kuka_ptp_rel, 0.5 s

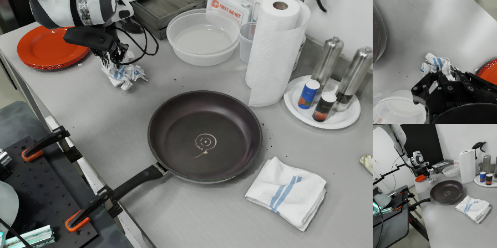R joints 15 43 13 -120 -32 161 26, 469 298 88, 2 2 -100, -49 87 0, 33. Camera 123 -436 750, 42 47 -78, 75 -67 0

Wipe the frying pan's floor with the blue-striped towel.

PTP_REL {A1 -0.06, A2 -0.01, A3 0.15, A4 0.15, A5 -0.20, A6 -0.44, A7 0.16}
GRIP(0.0)
